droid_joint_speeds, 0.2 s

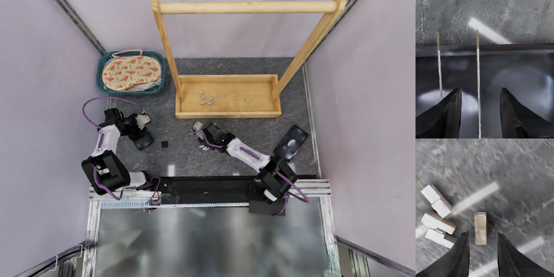R joints 51 106 66 -22 -6 -13, 240 17 30, 20 44 -87, 91 -41 0, 20. L joints 27 89 49 -43 29 74, 258 380 34, 31 -38 -87, -75 -66 2, 28. Camera 47 10 1004, 21 2 -98, 9 -100 0

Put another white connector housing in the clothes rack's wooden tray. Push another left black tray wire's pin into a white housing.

[-0.01, 0.05, -0.03, 0.07, 0.00, -0.01, 0.77, 0.01, 0.03, -0.04, 0.07, 0.00, 0.01, 0.66]
